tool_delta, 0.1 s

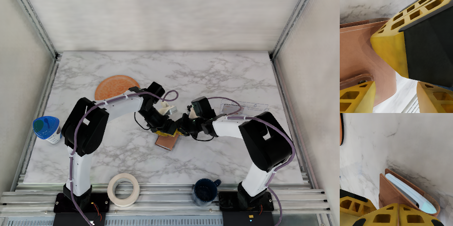R 32 912 457, -70 69 20, 66 73 -18, 0. L 11 891 420, 58 76 -30, 67 -65 -35, 40. Camera 944, 1 86 51, 100 -1 0

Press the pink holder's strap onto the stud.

R494516503493499504500 L501498495504499500499
